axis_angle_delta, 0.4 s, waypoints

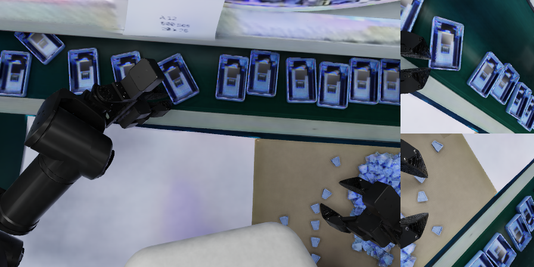R 226 -273 54, 34 41 -84, 78 -62 2, 60. L 418 115 54, 34 -46 -82, -81 -58 -1, 13. Camera 185 18 953, 17 1 -98, 7 -100 0

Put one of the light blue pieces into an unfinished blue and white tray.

right position: -1.7 0.6 -1.4; rotation: -0.38 0.49 0.78 4.1; gripper: 6.0
left position: 2.0 -4.4 -0.8; rotation: 0.41 0.34 -0.84 4.6; gripper: 1.2
